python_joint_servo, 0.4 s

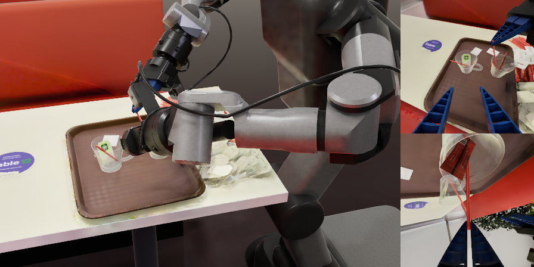R joints -47 -69 55 -129 153 -39 -25, 435 -47 157, 62 56 -54, -53 81 24, 5. L joints -49 71 -46 -93 -51 -44 -26, 458 126 169, 30 -79 -53, -93 -36 1, 47. Camera 545 1001 739, -22 -82 -53, -97 26 0
right.servo_j([-0.812, -1.201, 0.965, -2.253, 2.665, -0.677, -0.443])
right.gripper.move(0.005)
left.servo_j([-0.853, 1.246, -0.801, -1.626, -0.887, -0.764, -0.458])
left.gripper.move(0.047)

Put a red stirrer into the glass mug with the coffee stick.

right.servo_j([-0.736, -1.161, 0.946, -2.225, 2.704, -0.659, -0.477])
right.gripper.move(0.030)
